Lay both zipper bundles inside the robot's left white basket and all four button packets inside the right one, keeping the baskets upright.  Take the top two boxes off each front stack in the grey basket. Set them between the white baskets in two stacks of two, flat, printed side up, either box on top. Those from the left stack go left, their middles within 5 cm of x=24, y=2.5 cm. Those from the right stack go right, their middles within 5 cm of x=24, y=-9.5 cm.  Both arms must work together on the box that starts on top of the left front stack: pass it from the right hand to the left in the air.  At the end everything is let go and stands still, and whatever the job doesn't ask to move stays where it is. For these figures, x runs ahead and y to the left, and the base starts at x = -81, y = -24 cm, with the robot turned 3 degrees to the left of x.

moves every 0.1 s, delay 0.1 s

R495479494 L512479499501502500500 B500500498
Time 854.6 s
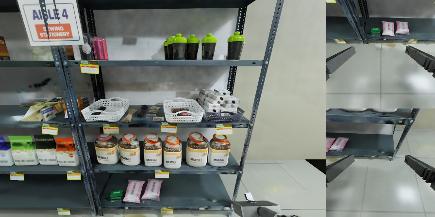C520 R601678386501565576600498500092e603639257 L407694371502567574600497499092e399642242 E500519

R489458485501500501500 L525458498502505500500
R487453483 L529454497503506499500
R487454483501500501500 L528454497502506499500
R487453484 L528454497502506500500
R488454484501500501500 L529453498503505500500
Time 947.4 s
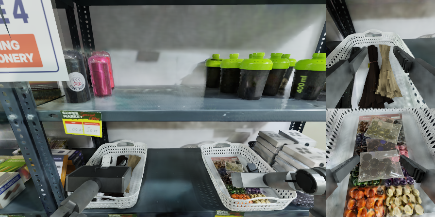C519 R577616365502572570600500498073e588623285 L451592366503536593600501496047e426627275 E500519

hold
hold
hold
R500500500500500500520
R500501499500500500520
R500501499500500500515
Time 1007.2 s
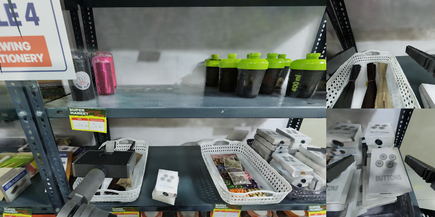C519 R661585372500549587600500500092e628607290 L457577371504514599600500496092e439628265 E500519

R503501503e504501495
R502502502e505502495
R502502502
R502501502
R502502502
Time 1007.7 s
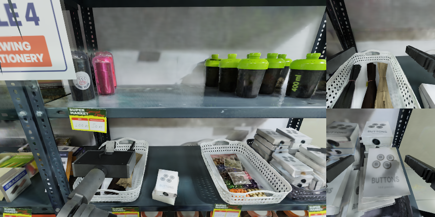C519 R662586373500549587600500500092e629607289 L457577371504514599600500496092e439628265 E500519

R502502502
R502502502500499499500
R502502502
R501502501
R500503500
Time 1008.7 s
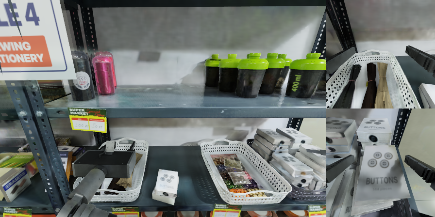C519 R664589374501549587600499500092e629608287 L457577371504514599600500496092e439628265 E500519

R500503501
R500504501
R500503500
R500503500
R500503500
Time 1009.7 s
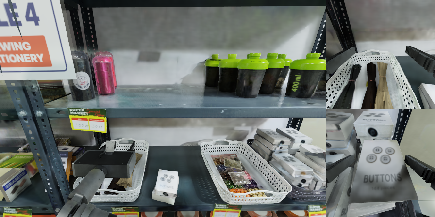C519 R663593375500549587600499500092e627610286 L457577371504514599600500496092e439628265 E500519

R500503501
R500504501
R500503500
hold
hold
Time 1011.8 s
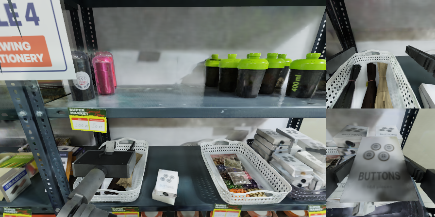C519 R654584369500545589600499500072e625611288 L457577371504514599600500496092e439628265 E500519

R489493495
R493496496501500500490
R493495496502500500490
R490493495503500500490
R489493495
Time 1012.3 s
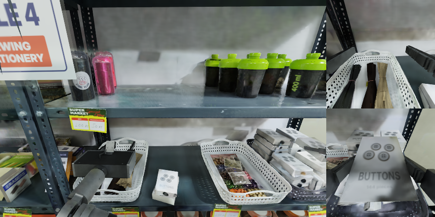C519 R649580367500541591600499500072e622611288 L457577371504514599600500496092e439628265 E500519

R489494495502500500490
R489494495
R490493495502501500490
R491494495502501500490
R492495496502500500490
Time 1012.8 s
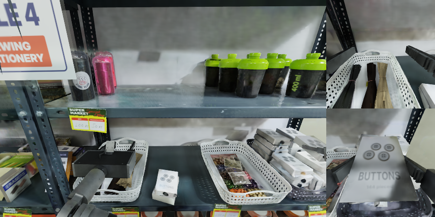C519 R643577364501538592600499499072e620612288 L457577371504514599600500496092e439628265 E500519

R493495496
R493495496501500500490
R493495497502500500490
R494496497
R495497497
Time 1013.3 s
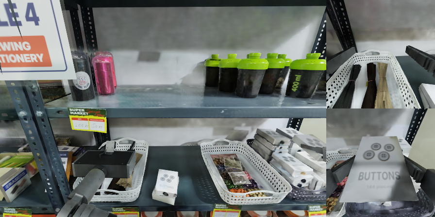C519 R639575362501536593600499499072e618613289 L457577371504514599600500496092e439628265 E500519

R495497498501500501490
R495497498
R495497498
R496497498501500500490
R497497499
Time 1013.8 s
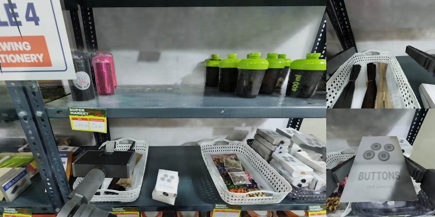C519 R637573361501534594600500499072e617613289 L457577371504514599600500496092e439628265 E500519

R497497499
R497498498501500500490
R497498498
R497497499
R497498499501500500490
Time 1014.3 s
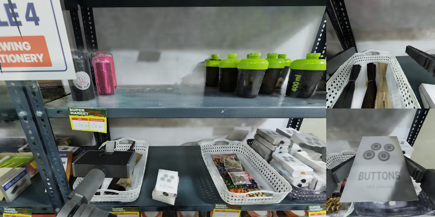C519 R635572360501533594600500499072e617613290 L457577371504514599600500496092e439628265 E500519

R497498498
R497497498
R497497499
R497498499501500500490
R498499499
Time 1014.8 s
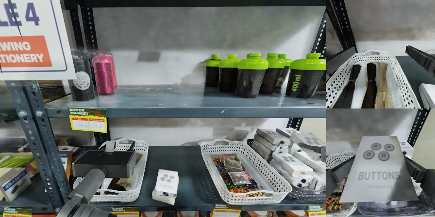C519 R633571359501532595600500499072e616613290 L457577371504514599600500496092e439628265 E500519

hold
hold
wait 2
R498501501e498501500
R491506505498500501490e494502500
R481513510495500502490e490504500
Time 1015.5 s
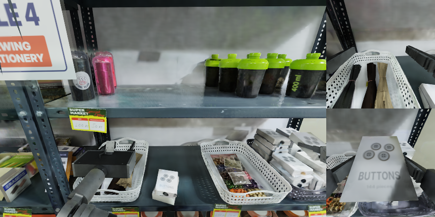C519 R632571359500532595600500500072e614613290 L457577371504514599600500496092e439628265 E500519

R472519514494500502490e485506500
R464523516493500501490e479508499
R456527516492500501490e476508499
R449528514492500501490e473509498
R444528512492500500490e471509496
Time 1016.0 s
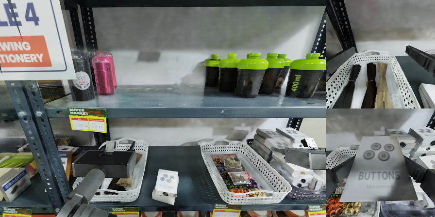C519 R613583367500544590600503499072e605617289 L457577371504514599600500496092e439628265 E500519

R439526509494500499490e470509495
R436524504496501499490e468510492
R435520500497500498490e468508492
R435515496499500497490e468506492
R435510492501500497490e469506490
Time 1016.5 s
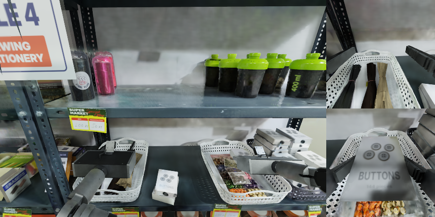C519 R579596370502552586600501497072e588622286 L457577371504514599600500496092e439628265 E500519

R437504489503499498490e471505489
R441499487505499499490e474504488
R445496484506498499490e477504488
R451493483507498499490e480503489
R459492484507498500490e483502490
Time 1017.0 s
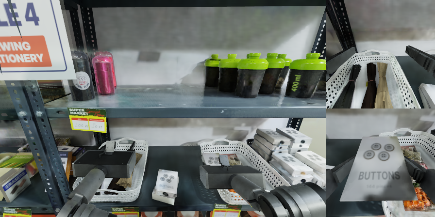C519 R547597363502544590600498499072e574624281 L457577371504514599600500496092e439628265 E500519

R467491486506498501490e486501492
R476493489504499501490e489500495
R486496494e494499498
R496498498e498500499
hold
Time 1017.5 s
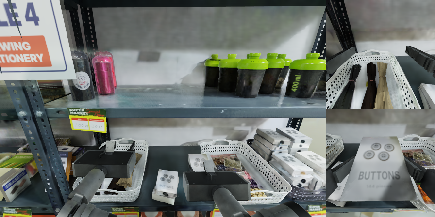C519 R533594357499537593600500501072e568625277 L457577371504514599600500496092e439628265 E500519

hold
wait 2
R494523502496500500490e504507491
R485570502489500499490e510517475
R484580498487500499490e512518472
R493540497493500499490e506508486
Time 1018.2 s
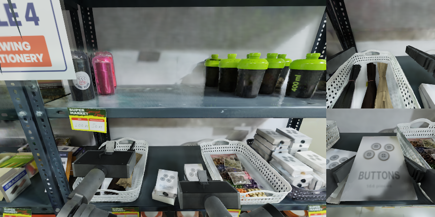C519 R529612358500546589600499501072e569628272 L457577371504514599600500496092e439628265 E500519

R499507499
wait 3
R500501500
R500503500
R501504500
R501504500
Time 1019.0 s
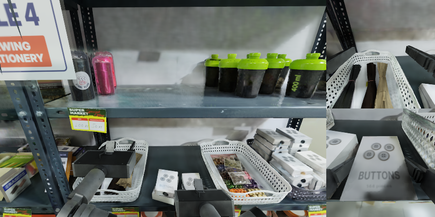C519 R528618357500550587600499501072e571630269 L457577371504514599600500496092e439628265 E500519

R500503500500499501490
R500503500
R501504500
R500504500
R500504500
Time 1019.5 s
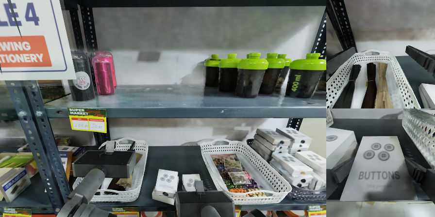C519 R528620357499549587600500501072e573631267 L457577371504514599600500496092e439628265 E500519

R500502500
R500503500
R500504500
R500504500
R500504500
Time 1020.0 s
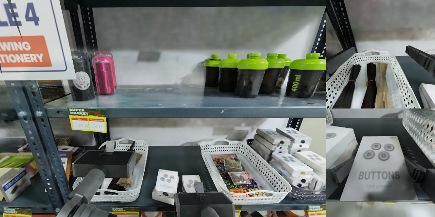C519 R528621357499549587600500501072e573632267 L457577371504514599600500496092e439628265 E500519

R500503500
R500503500
R500503500
R500504500
R500505500
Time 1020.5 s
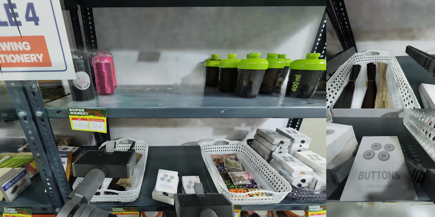C519 R528622357499549587600500502072e574632266 L457577371504514599600500496092e439628265 E500519

R500500500
R500500500
R500502500
R500500499
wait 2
R501500499500500500520
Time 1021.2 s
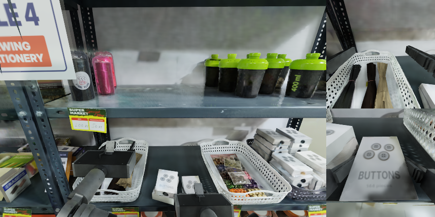C519 R528622358499548588600500502072e574632266 L457577371504514599600500496092e439628265 E500519

R500500499500500500520
R500500500500500500515
hold
hold
hold
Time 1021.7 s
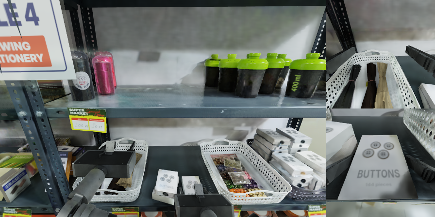C519 R528623357499549587600500501091e574632266 L457577371504514599600500496092e439628265 E500519

hold
R500477495503499500500
R501454491505499500500
R504448500506497500500
R507449509507495501500
R522457508506497501500
R535464503504499500500
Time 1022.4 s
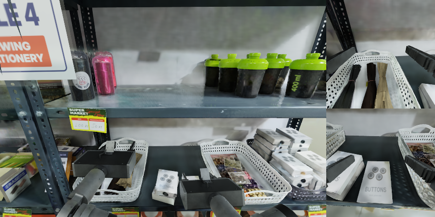C519 R532601357494541591600500507091e572628274 L457577371504514599600500496092e439628265 E500519

R542469500504501500500
R544471499504502501500
R545473499503502501500
R545473499503502500500
R545472499503502500500
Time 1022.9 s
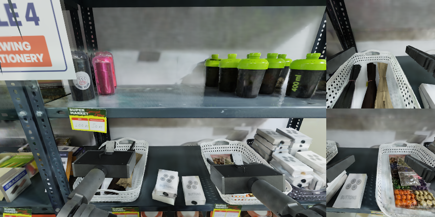C519 R555585357496535594600500505091e580623283 L457577371504514599600500496092e439628265 E500519

R545472499503502500500
R545472498504502500500
R545472498504502501500
R526484499
R506496500
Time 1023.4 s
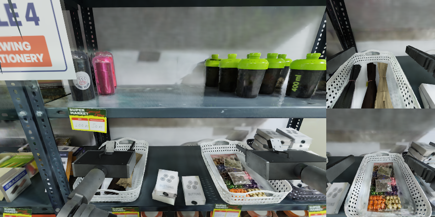C519 R578570357499529596600500501091e588615293 L457577371504514599600500496092e439628265 E500519

hold
hold
R506502503499500499500e502499501
R522506510496501497500e508498501
R542512518492503497500e515497503
R561518523489503497500e522496502
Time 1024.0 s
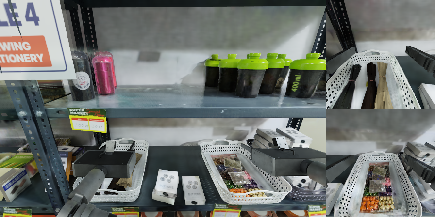C519 R586572360501533594600497500091e592614294 L457577371504514599600500496092e439628265 E500519

R575522522488502497500e527495501
R584525518489501499500e530495500
R587526511491500501500e532494498
R584524504494498502500e534493497
R577521499497497503500e533492496
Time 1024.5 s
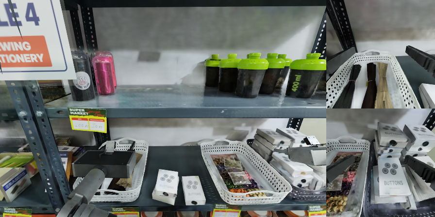C519 R628585369503551586600494500091e606611295 L457577371504514599600500496092e439628265 E500519

R568517495499497504500e530492496
R555512492502497504500e525492496
R540507493503497503500e518494496
R522504496502498502500e512496497
R508501498e504499498
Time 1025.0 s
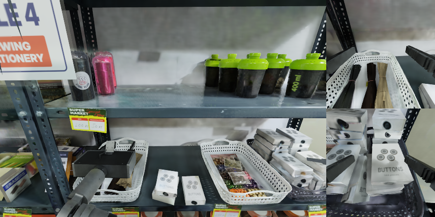C519 R658593366494550586600500507091e620608293 L457577371504514599600500496092e439628265 E500519

hold
hold
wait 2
R500500502
R501501503
R501501504
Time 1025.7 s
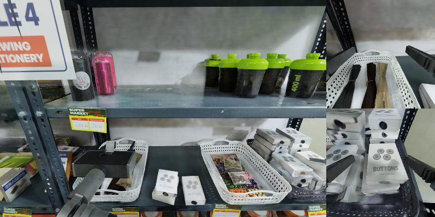C519 R659593366494550587600500507091e621608292 L457577371504514599600500496092e439628265 E500519

R501500504
R501500502
R501501502500501500500
R501501503
R501501504
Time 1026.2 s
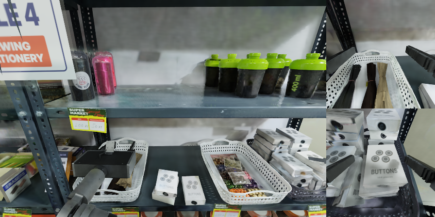C519 R660593368495549587600500506091e620608293 L457577371504514599600500496092e439628265 E500519

R502500504
R501500503501501500500e502503496
R501500503e501504496
R501502503
R501501503
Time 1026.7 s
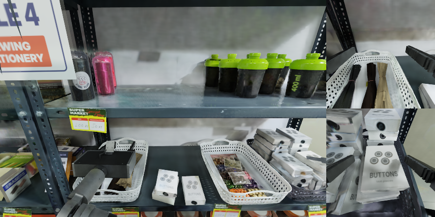C519 R660594370495549587600500505091e620609292 L457577371504514599600500496092e439628265 E500519

R501501503
R501500503
R501501503
R501502503
R501502503
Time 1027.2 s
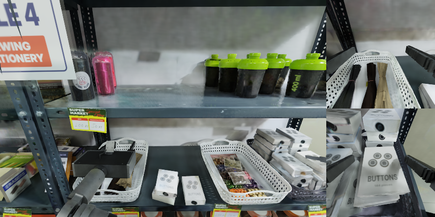C519 R661594372495549587600500505091e620608292 L457577371504514599600500496092e439628265 E500519

R501502503
hold
R500502500
R500503500
R500503501
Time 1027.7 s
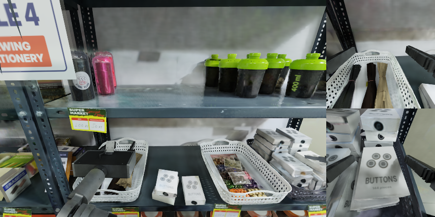C519 R661595373496549587600500505091e620609292 L457577371504514599600500496092e439628265 E500519

R500504501
R500503500
R500503500
R500503501
R500504501
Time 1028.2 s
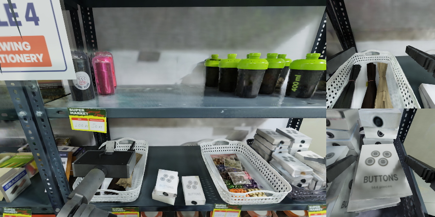C519 R661597373496549587600500505091e619610291 L457577371504514599600500496092e439628265 E500519

R501504500
R500503500
R500503500
R500503500
R500503501
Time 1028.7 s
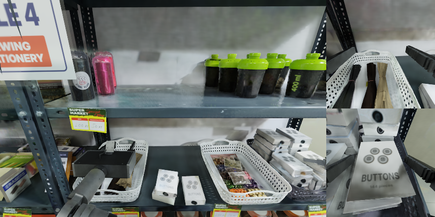C519 R661599373496549587600500505091e619611291 L457577371504514599600500496092e439628265 E500519

R500504501499501500500
R500503500
R500503500
R500503500
R500503501
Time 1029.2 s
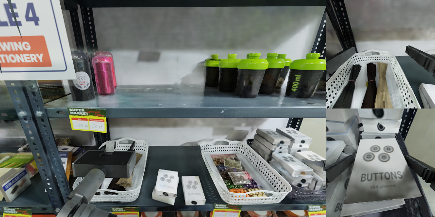C519 R661601373496550587600500505091e618611290 L457577371504514599600500496092e439628265 E500519

R500504501
R500503500
hold
hold
hold
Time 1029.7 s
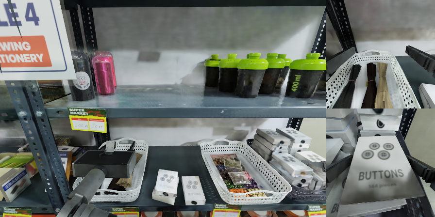C519 R661602373496550587600500504091e617612290 L457577371504514599600500496092e439628265 E500519

hold
R500500500500500500460
R500500500500500500460
R500500500500500500460
R500500500500500500460
R500500500500500500460
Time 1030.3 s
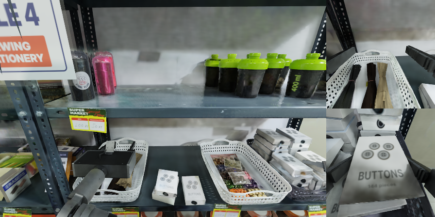C519 R661602373496550587600500504080e617612290 L457577371504514599600500496092e439628265 E500519

R489480494501500500490
R479461488503500500490
R470460485506499500490
R463465483508499500490
R461467483508500500490
